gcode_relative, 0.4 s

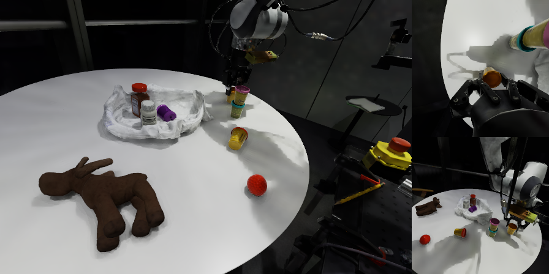R 649 -240 46, 0 0 -100, 20 98 0, 51. Camera 287 464 351, 45 -69 -57, -78 -61 13

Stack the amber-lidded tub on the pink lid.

G91 G1 X-13.1 Y17.1 Z90.1 A0.0 B0.0 C0.0 S11.0
